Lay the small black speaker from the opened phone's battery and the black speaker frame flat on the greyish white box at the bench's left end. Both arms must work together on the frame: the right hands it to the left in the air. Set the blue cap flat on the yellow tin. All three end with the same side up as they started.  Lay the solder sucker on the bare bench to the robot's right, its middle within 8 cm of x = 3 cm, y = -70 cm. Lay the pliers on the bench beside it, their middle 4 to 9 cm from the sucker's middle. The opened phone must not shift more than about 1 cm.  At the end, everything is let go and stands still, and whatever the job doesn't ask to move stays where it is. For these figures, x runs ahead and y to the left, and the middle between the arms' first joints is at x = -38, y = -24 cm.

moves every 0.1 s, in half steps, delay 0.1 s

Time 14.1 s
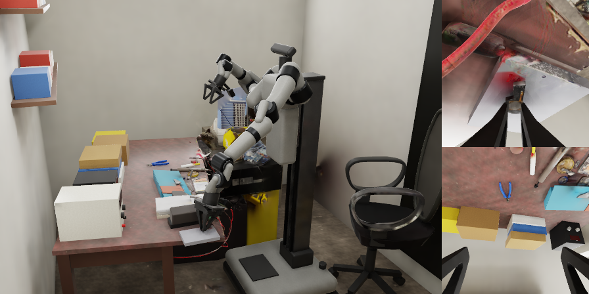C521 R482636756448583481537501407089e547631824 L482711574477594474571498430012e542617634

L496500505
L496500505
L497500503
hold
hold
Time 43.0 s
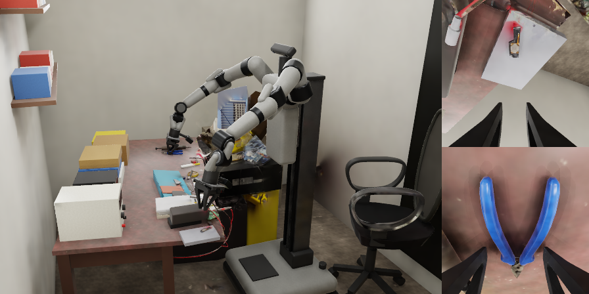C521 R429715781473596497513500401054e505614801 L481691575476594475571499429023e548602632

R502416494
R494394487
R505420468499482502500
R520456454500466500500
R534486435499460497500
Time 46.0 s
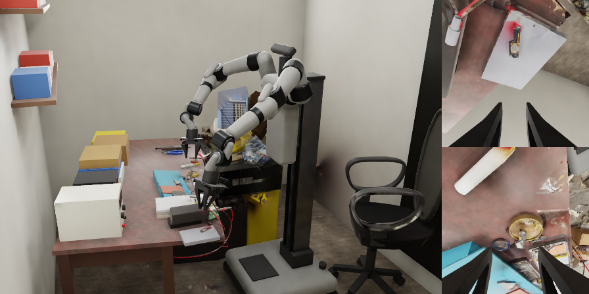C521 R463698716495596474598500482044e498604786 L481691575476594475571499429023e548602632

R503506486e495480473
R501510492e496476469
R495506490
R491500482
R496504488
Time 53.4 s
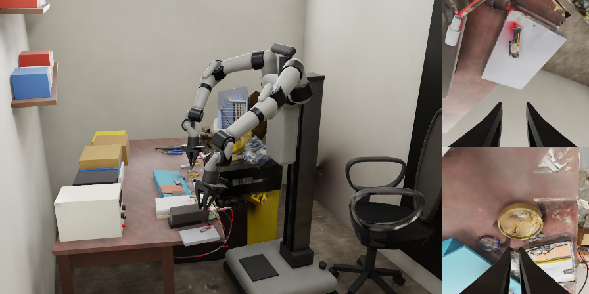C521 R465703707493596473598503483008e496599772 L481691575476594475571499429023e548602632

R512464479494474523493
R512474479494470530493
R513474475493472527493
R513472471491472526493
R511472468490470528493e515458482
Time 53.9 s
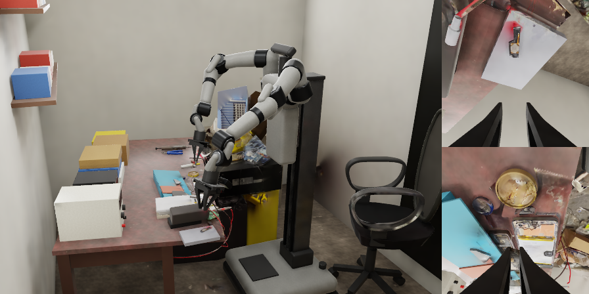C521 R469695701482592465598521504008e499591774 L481691575476594475571499429023e548602632

R513474471492470529493e516452474
R513470464494468530493
R514466454490470528493
R516474466491474525493
R511490487495486513493e511474476
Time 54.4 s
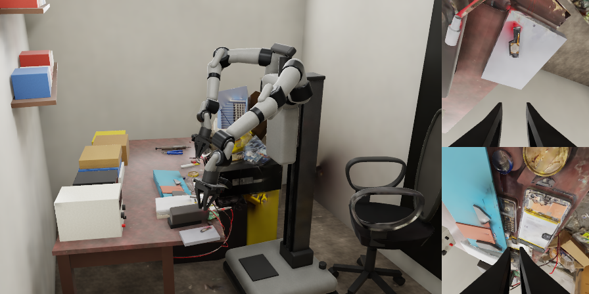C521 R472689694471584454586544525008e502583771 L481691575476594475571499429023e548602632

R503496492499494504493e509480475
R497494490
R491492490
R496498494
R498498495
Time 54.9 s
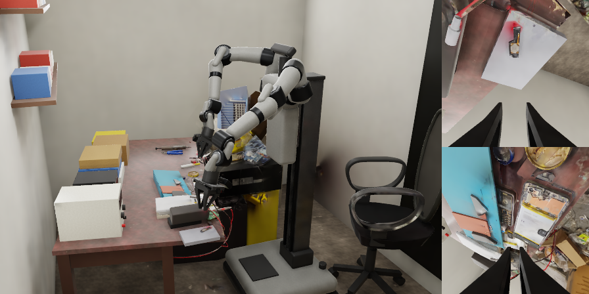C521 R474688694471582451583547529008e503580768 L481691575476594475571499429023e548602632

R498498495
hold
hold
L495498502498504499500e499498502
L482494515492512497500e499494504
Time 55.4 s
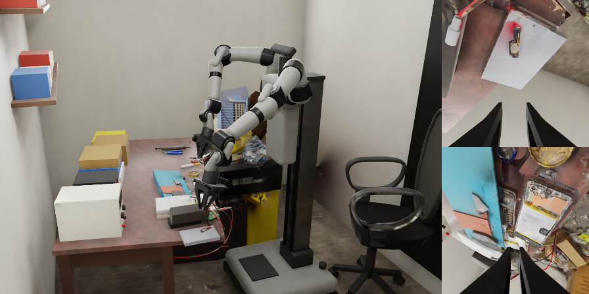C521 R474688693471582451583547529008e503580768 L482691574476594475571499429023e548602632

L461484533486526497500e498486506
L438474556479542499500e499476508
L425466575475552500500e498470512
L418464600473562499500e497466514
L413462624470572500500e498462516
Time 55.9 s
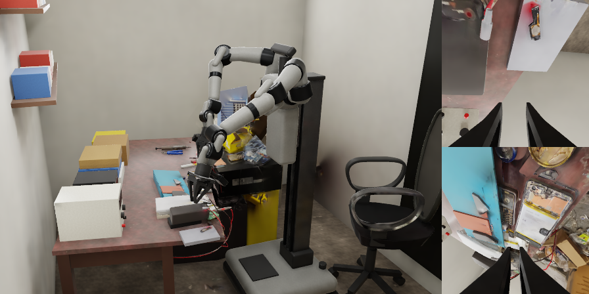C521 R474688693471582451583547529008e503580768 L471687585471590468547484413023e549597633

L421464646470578502500e500458519
L439468665469582504500e503454520
L459474681471586503500e505454521
L483482691476586502500e507454522
L510490694482584502500e509456522
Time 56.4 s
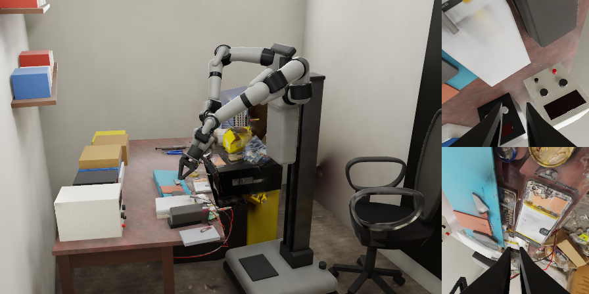C521 R474688693471582451583547529008e503580768 L457680623448581474482459410023e549587637

L539500690485580499500e511458523
L558504678490574499500e512462521
L572506661494568498500e510464520
L580506639497558497500e510470519
L576506610497548497500e510474514
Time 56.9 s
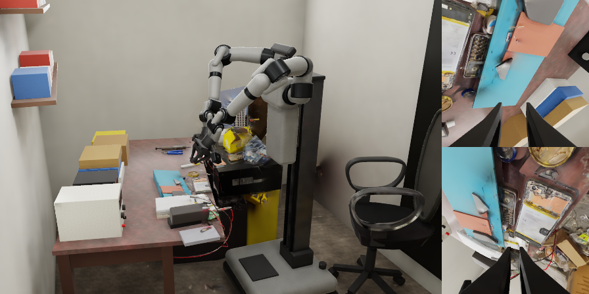C521 R474688693471582451583547529008e503580768 L470682666441580503433452443023e552578642

L559502580499536497500e506482513
L536502547501520498500e504488508
L516500521501508498500e501494504
L504500508
L502500505
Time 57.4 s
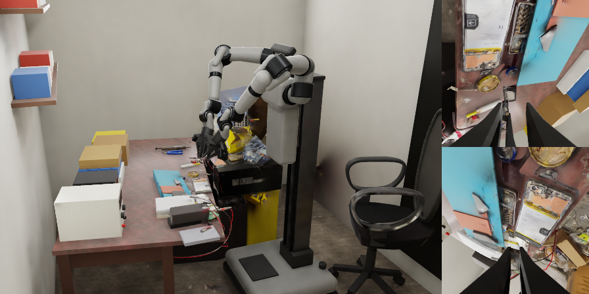C521 R474688693471582451583547529008e503580768 L480682679444581514422453458023e553575644

L502502505
L502500505
L502500505
L502500505
L503502503
L501502503
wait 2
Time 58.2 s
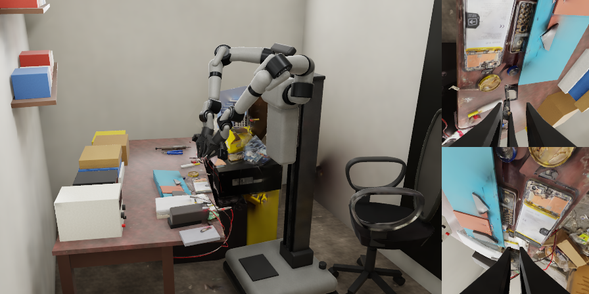C521 R474688693471582451583547529008e503580768 L480682680444581515422454459023e553575644

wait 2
L490510509500500500512
L485520518502500501512
L486522516502500501507
L483518507
L480514502
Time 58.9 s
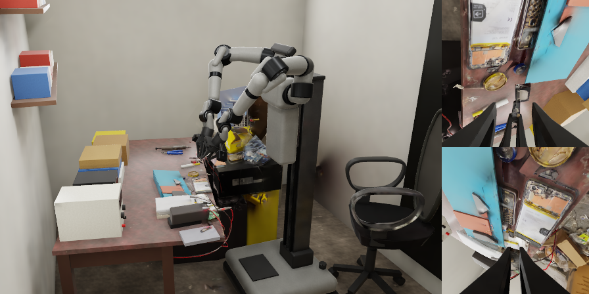C521 R474688693471582451583547529008e503580768 L480686684446582517420455460034e550577645

L480512502
L485512499e483504513
L486510497e485502514
L488508498
L485506495
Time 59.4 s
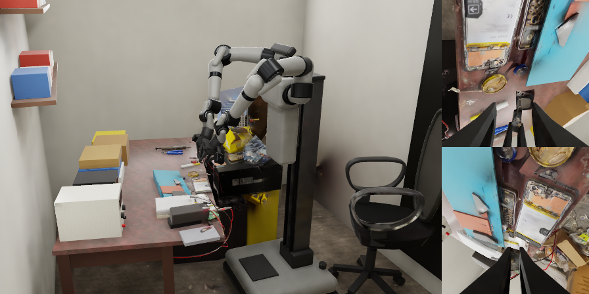C521 R474688693471582451583547529008e503580768 L477689686445582517420455460034e546579647

L485506495
L489508496
L491506497
L491502495
L493500495
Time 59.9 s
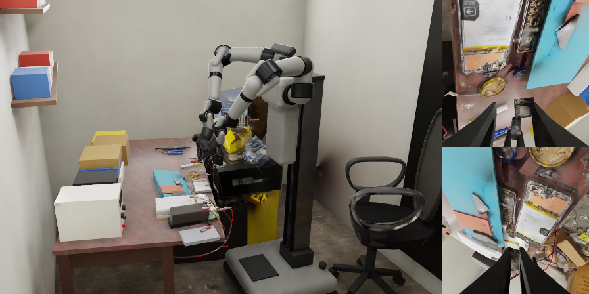C521 R474688693471582451583547529008e503580768 L476691685446582517420455460034e545581647

L493498495
L493498495
L495498496
L495500496
hold
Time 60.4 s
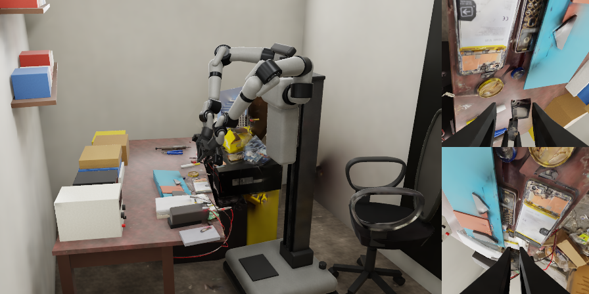C521 R474688693471582451583547529008e503580768 L476691685445582516421454460034e544581647

hold
hold
L500500500500500500467
L500500500500500500467
L502500501500500500481
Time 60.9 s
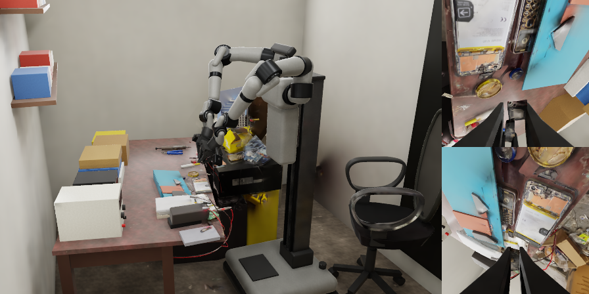C521 R474688693471582451583547530008e503580768 L475691685444581516421454459018e544581647

L504500501501500498486
L502500501501500498486
L502500501500500500486
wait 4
R499500502500500500523
R500500500500500500523
R499500502500500500518
hold
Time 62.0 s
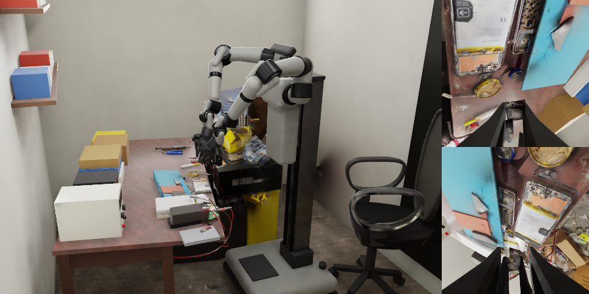C521 R474688693471582451583547530028e503580768 L475691684444581516421454459016e544581647

hold
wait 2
R505482515
R511460529
R507448547
R500452555e548446527
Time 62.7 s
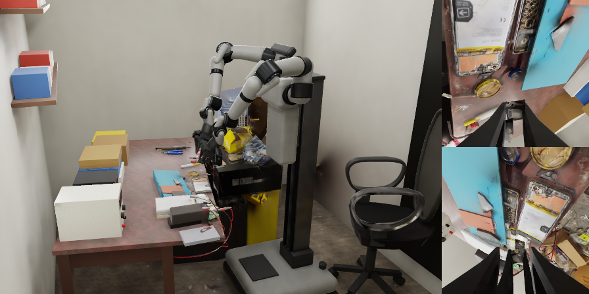C521 R474683696470582451583548529029e506576771 L475691684444581516421454459016e544581647

R495472537e532464511
R499486510
R503494492
R508502501
R506502500
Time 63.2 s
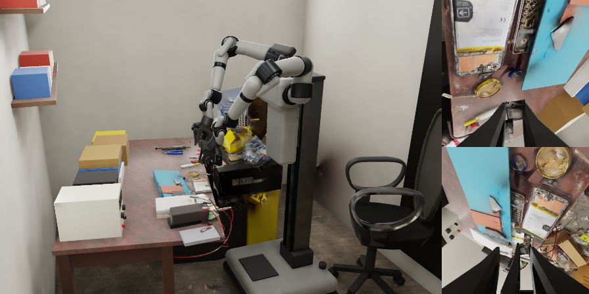C521 R473677702469581451582549529029e512570774 L475691684444581516421454459016e544581647

R508504501
R506502500
R504502499
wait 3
L491498490500496500490e501502498
L469496461500482500490e501508492
L444492419502464501490e502516484
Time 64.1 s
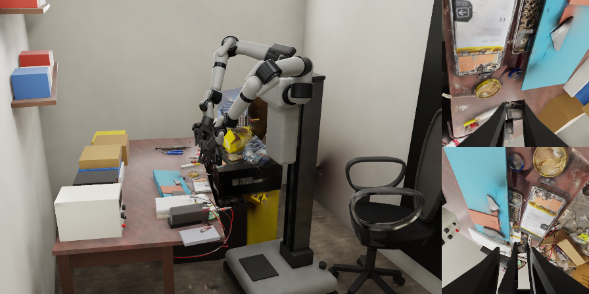C521 R473677702469582451582549529029e512570774 L474690684444581515422454458016e544581646

L424488363504444501490e507524475
L428490321507428498490e509530467
L444494293512416496490e511536464
L475504271520408492490e514540460
L512514256524402492490e518542460
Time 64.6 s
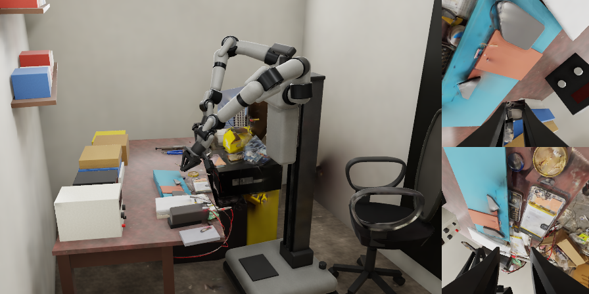C521 R473677702469582451582549529029e512570774 L457686647442581487458457420016e546588641

L550522259531402490490e522544461
L580528274535404491490e523542464
L603532299536408494490e525540466
L618532330536414496490e526536469
L617530363534426499490e524530475
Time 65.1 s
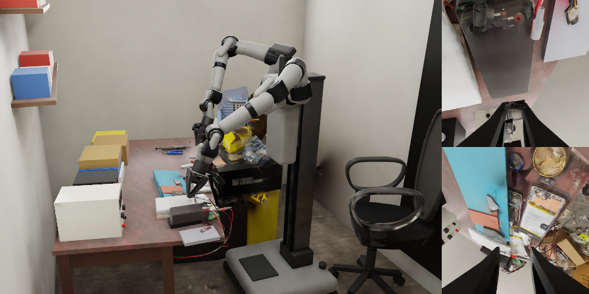C521 R474677702469582451582549529029e512570774 L471690592466590471533483407016e551597632

L604524393527438503490e520524480
L582518425520454503490e516518484
L548510460514474503490e510512491
L518504485508490503490e503506497
hold
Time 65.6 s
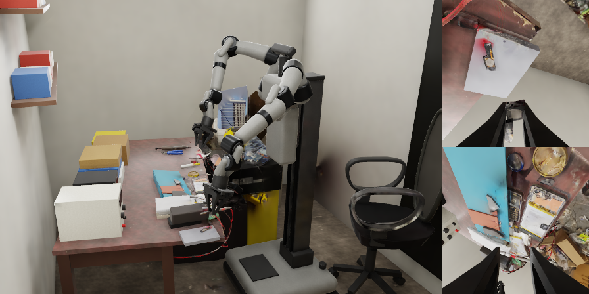C521 R474677702469582451582548529029e512570774 L490694571477594475568497427016e555602628

hold
hold
hold
hold
hold
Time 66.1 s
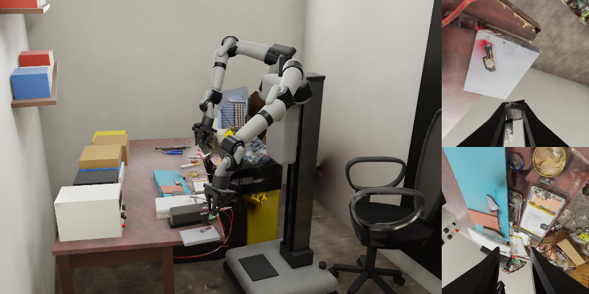C521 R474677702469582451582548529029e512570774 L490694571476594476569499427016e554602628

hold
hold
R496508501495516496500 L496520499
R489516500493530491500 L491542497500502500490
R485518499491536490500 L492562499499506497490
R482516498490536492500 L490570503501508498490
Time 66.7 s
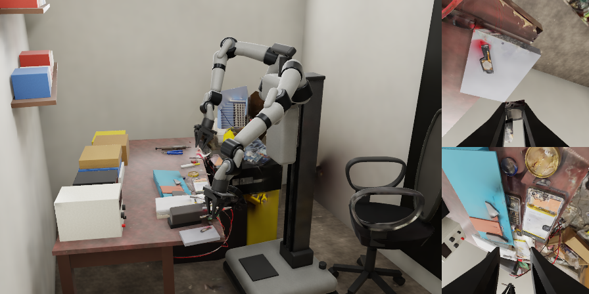C521 R473680702468582453588544517029e510572774 L490698570475594476569500427016e552606629

R480516502492538493506 L490558503
R482518502493538491506 L495550507
R481516500492538493505 L497540508501502498487
R480516502492538493500e483534519 L499534504500502500487
R480518503493538491500e483534519 L504520501499502497487
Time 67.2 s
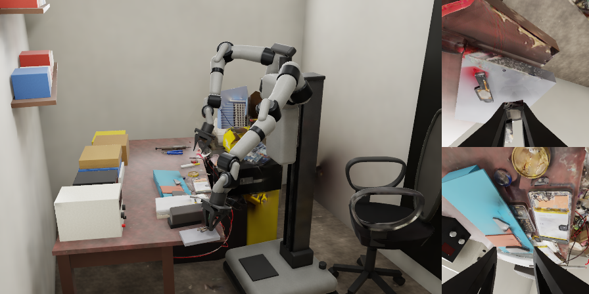C521 R471684700461582458592536485035e506578775 L487709570474594478567501426015e544616632

R480520508491540490500 L504510501
R483522507493538491500
R477518505492538493500 L496498501e512498491
R477514500492538493505 L496498499e512498489
R478516503491540490505 L497496497
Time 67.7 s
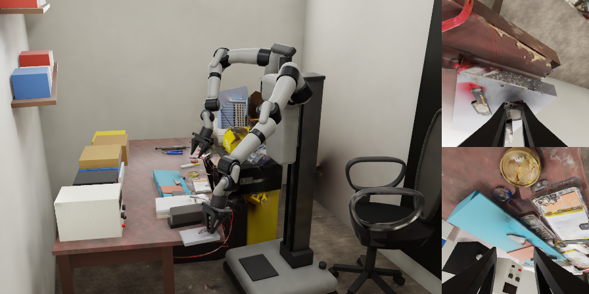C521 R468690701457583465585525454036e502585778 L488712571475594478567501425015e545618632

R477518505493540491505 L506502496
R475518504492538493500 L505502498
R478518503492538493500
R480518503492538493500
R480518503493538491500 L496500501
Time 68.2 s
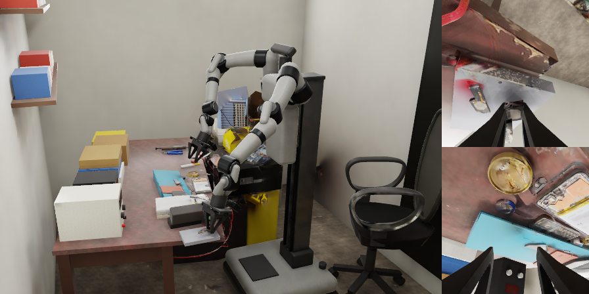C521 R465694700455585473568513428041e499592778 L488711570475594477567499425015e545618631

R480518503493538491500 L495500502
R479518505493540491505
R482520504493540491505 Le509500493
R482522502496532494505 L497498501e511498493
R482522502497522497500
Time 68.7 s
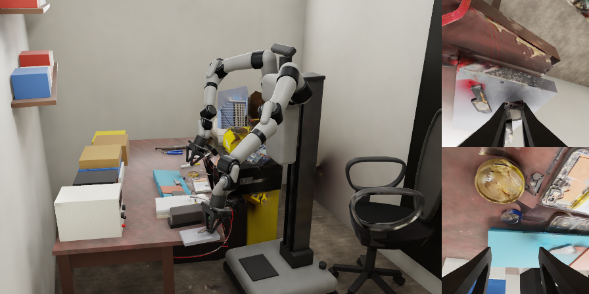C521 R461699700456588481542502409046e497599779 L487711570475594477566499425014e546618631

R487516500499514497500 L506500494
R487510502500508500500
R485508499
R487508500
R488506498
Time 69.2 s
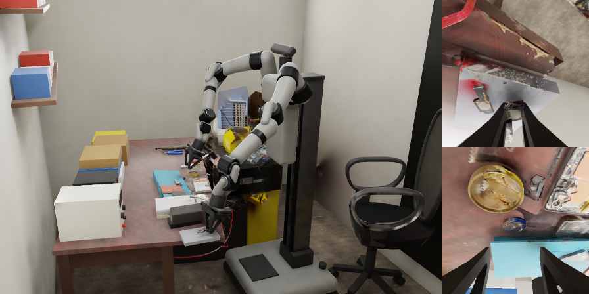C521 R460703700456589484534500406047e496603777 L488712570475594478566500425014e547618630

R488504498
R486504497
R488506498
R491502497
R494498498
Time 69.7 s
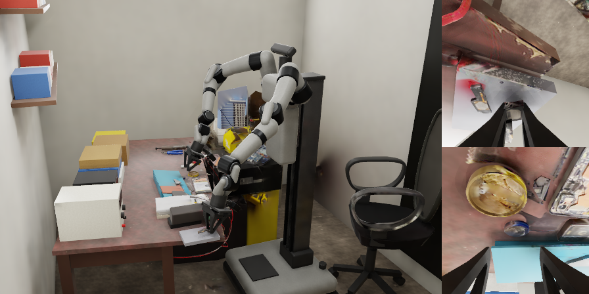C521 R458705700456589485533500406047e496604776 L488711570475594477567500425014e547618630

R494496498
R492496497
R492496497
R494496498
R496496499
hold
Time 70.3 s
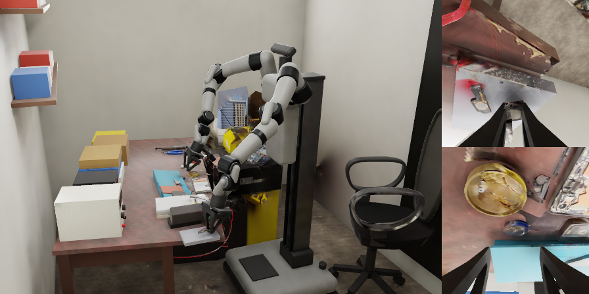C521 R458705700456588485533500406047e496605776 L488711570475594477567500425014e547618630

hold
L499500502500500500514
L499500502500500500512
L498498499499500502510
hold
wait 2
